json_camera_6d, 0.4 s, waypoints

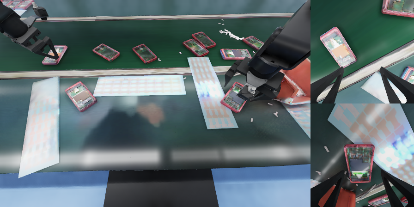R 280 -42 390, 2 48 88, -74 -58 34, 86. L -410 -195 448, 10 32 94, 87 43 -24, 85. Base. Camera 355, 0 -50 -87
{"right": {"position": [0.280, -0.042, 0.390], "rotation": [-0.673, 0.657, -0.340, -0.739, -0.582, 0.339], "gripper": 0.086}, "left": {"position": [-0.410, -0.195, 0.448], "rotation": [0.487, -0.840, 0.239, 0.868, 0.435, -0.240], "gripper": 0.085}, "base": [0.000, 0.000, 0.000]}

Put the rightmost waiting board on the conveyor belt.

{"right": {"position": [0.283, -0.038, 0.400], "rotation": [-0.668, 0.653, -0.356, -0.744, -0.582, 0.329], "gripper": 0.086}, "left": {"position": [-0.410, -0.195, 0.448], "rotation": [0.488, -0.839, 0.238, 0.867, 0.436, -0.241], "gripper": 0.086}, "base": [0.000, 0.000, 0.001]}
